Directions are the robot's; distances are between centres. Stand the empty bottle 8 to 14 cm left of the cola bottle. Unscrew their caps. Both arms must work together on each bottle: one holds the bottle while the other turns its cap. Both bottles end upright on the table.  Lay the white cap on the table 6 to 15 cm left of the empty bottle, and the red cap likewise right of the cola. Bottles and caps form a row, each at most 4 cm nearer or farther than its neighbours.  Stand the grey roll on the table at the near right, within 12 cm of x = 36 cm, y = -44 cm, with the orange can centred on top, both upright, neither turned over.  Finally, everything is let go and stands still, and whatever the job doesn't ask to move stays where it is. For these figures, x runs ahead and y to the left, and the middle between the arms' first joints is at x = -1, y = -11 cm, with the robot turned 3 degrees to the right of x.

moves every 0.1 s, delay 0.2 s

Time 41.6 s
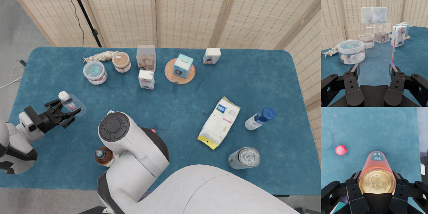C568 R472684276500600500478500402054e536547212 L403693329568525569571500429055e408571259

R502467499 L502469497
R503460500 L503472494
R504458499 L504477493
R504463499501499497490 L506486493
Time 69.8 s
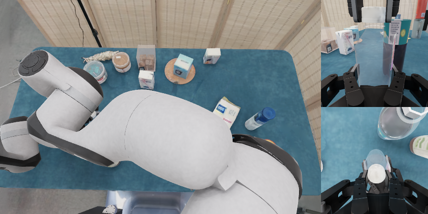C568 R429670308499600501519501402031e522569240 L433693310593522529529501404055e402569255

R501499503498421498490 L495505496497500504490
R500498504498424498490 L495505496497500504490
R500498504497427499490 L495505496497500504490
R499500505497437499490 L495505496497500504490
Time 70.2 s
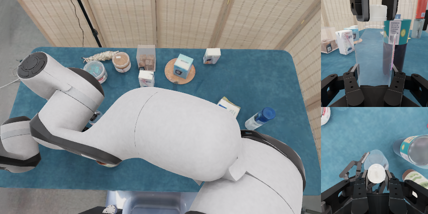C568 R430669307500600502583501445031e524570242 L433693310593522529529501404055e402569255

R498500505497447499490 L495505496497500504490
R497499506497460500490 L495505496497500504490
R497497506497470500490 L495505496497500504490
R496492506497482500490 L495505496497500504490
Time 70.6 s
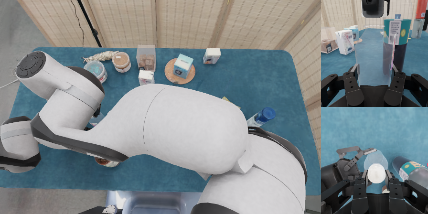C568 R430668307501600502600499503031e527571244 L433693310593522529529501404055e402569255

R496487506497489500490 L495505496497500504490
R495482506497494500490 L495505496497500504490
R495477505497496500490 L495505496497500504490
R495477506497497501490 L495505496497500504490
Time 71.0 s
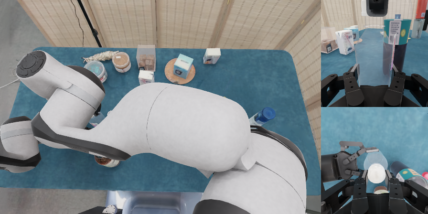C568 R430668307501600502598499521031e528571244 L433693310593522529529501404055e402569255

R495478506498497501490 L495505496497500504490
R496482507498498501490 L495505496497500504490
R497485507498498501490 L495505496497500504490
R498486506498498501490 L495505496497500504490
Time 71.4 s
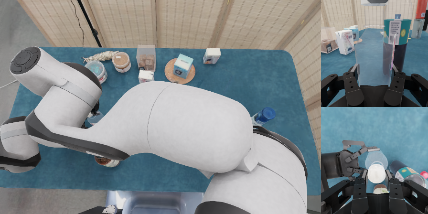C568 R430665307501600502597498522031e528571244 L433693310593522529529501404055e402569255

R498487506498498501490 L495505496497500504490
R498487506498498501490 L495505496497500504490
R498487506498498501490 L495505496497500504490
R497488506498498501490 L495505496497500504490
R497492504 L495505496497500504490
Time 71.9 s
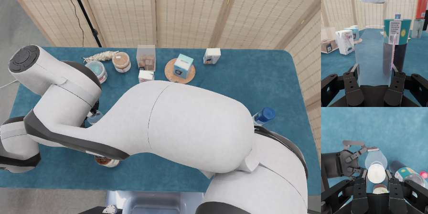C568 R430664308501600502597498523031e528571244 L433693310593522529529501404055e402569255

R496498501 L495505496497500504490
R496502499 L495505496497500504490
R497505499 L495505496497500504490
R497505499 L495505496497500504490
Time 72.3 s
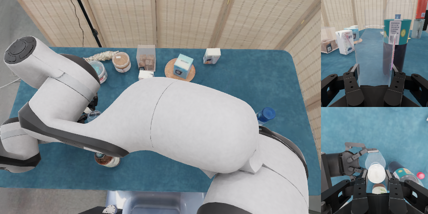C568 R430660309501600501597499524031e528571244 L433693310593522529529501404055e402569255

R498503500 L495505496497500504490
L495505496497500504490
L495505496497500504490
R499498500 L495505496497500504490
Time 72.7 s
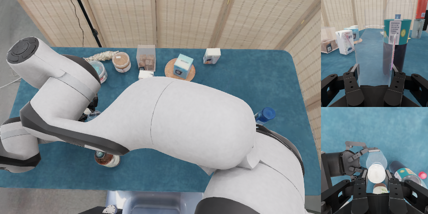C568 R430661309500600499597500524031e528572245 L433693310593522529530501404055e402569255

L495505496497500504490
L495505496497500504490
L495505496497500504490
L495505496497500504490
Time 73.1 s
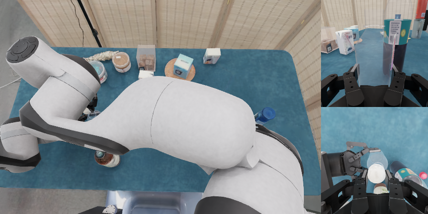C568 R429661309500600499597500524031e528572245 L433693310593522529530501404055e402569255

L495504496497500504530
L495503496497500504530
R502500501 L495503496497500504530
R502500501 L496500496498500503522
R502500501 L498498496498500502513
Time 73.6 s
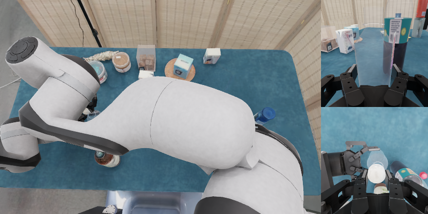C568 R429661308500600499597500525031e528572245 L432694310593523529530501405067e402569255

R502500501 L498498496
R502500501 L490498494
R502500501 L483498491
L464497485
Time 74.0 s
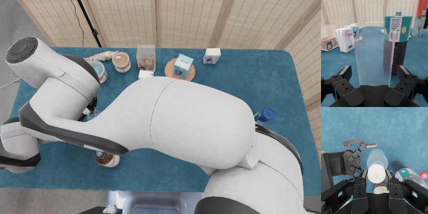C568 R429661308500600499597500525031e528572245 L432694310593524529530501405085e402569255

L448496480
R496499500500498500490 L431492475
R491498499500495500490 L421488473
R479498499500487500490 L417482472
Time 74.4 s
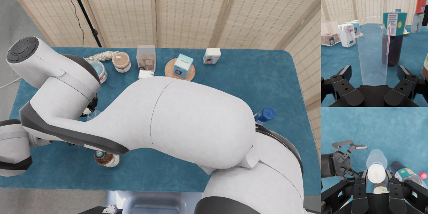C568 R429661309500600499597500524031e527572245 L422695306592527529530501405085e398569253

R469498499500482500490 L417477472
R457500499500476500490 L421473473499502498500
R449504501499472500490 L425469475498503498500
R448513502499471500490 L433470478498503498500
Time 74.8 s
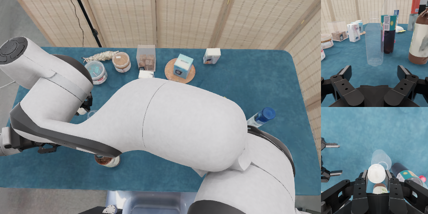C568 R425659307501600501593499536031e524573245 L396691298591527531532502405085e389570249

R450520504498472501490 L440472480498503498500
R458530506497474501490 L451477484497503498500
R464537508497475501490 L460481486497503498500
R473552509497480501490 L472485490497503498500
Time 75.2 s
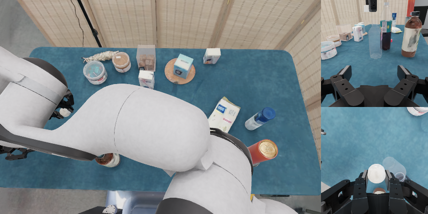C568 R410659305501600502579498562031e514581246 L375683292591527531532503405085e382571245

R479564509498484501490 L481488493497503498500
R486575508498490501490 L490491495497502498500
R488581508499494502490 L496492496498502498500
R490578508499497503490 L499492497498502498500
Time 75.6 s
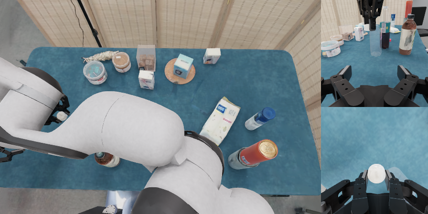C568 R404672306503600501564498577031e506591248 L366681289591527531531502405085e378573244

R491573507499499503490 L499492497498502498500
R491561507500499504490 L499492497498502498500
R491552507500500504490 L499491497498502498500
R491541506500500504490 L499493497
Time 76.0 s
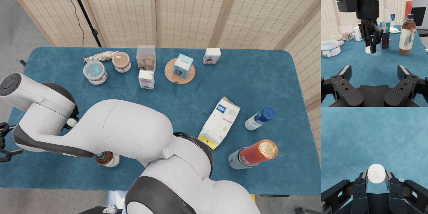C568 R404694306504600499562498579031e503601250 L365681289592527530531502405085e378573244

R491534506501500503490 L499495498
R491526505501500503490 L500498499
R492522505501499503490
R492516505501499503490
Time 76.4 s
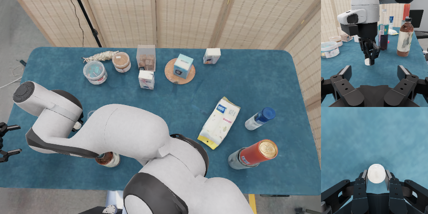C568 R403705306503600499562499579031e502607251 L365679288592526529530500404085e378573244

R493513505500500503490
R493511505500500503490
R494510504500500503490
R494510504
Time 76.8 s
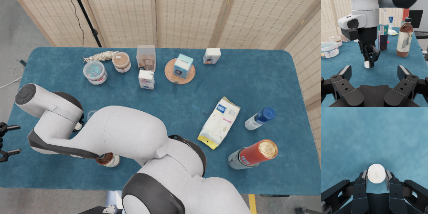C568 R403707307503600500561498579031e501609251 L365679289592526528529500404085e378573244

R494511503
R495510503
R496508502
R497504501
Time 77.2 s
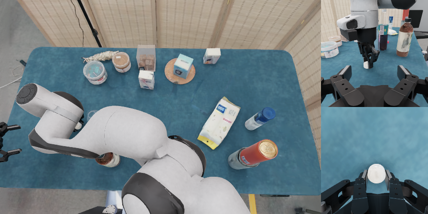C568 R402708307502600500561499579031e501609251 L365679289592526528529500404085e378573244

R498500500
R498499499
R499499498
R499499498500500500522
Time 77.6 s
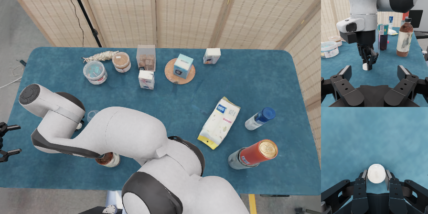C568 R402710308501600500561499579031e500611251 L365679288592526528529500404085e378573244

R500499498500500500522
R500499499500500500522
R501499499500500500515
R501491500500500500507
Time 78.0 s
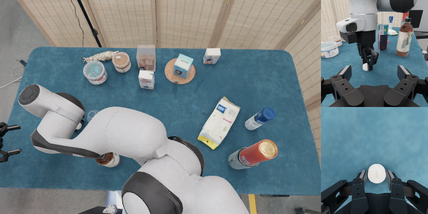C568 R401710308501600500561500579042e500612251 L365679288592526528529500404085e378573244

R501483500
R501465502
R502449503
R503439505500500498532
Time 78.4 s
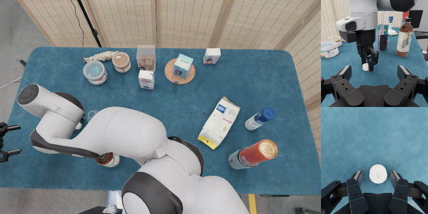C568 R400708308500600500561500579053e500611251 L365679288592526528529500404085e378573244

R505436506499500497532
R505443504498500497530
R505453502497500497521
R504467499497500497513
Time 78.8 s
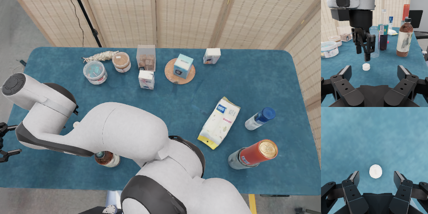C568 R398693311498600502562499579068e500606249 L365679288592526528529500404085e378573244

R504478496497500497505
R504487494497499497500
R505492493497499497500
R505494493497499498500
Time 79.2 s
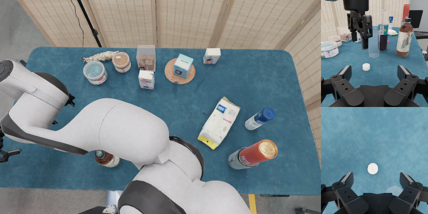C568 R398684313498600503562499579085e500603248 L365679288592526528529500404085e378573244

R505495493497500498500
R505495493497500498500
R505495493497500498500
R505495495498500498500
